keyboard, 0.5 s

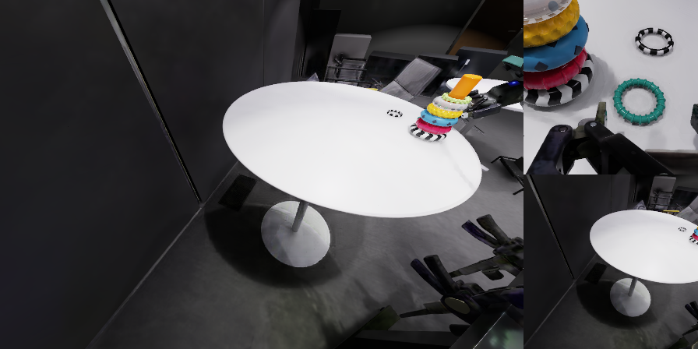R 710 282 602, -78 58 24, 30 0 95, 80. Camera 328, 1 73 69, 100 -1 0

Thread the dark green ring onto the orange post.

> a25 f24 w7 x1
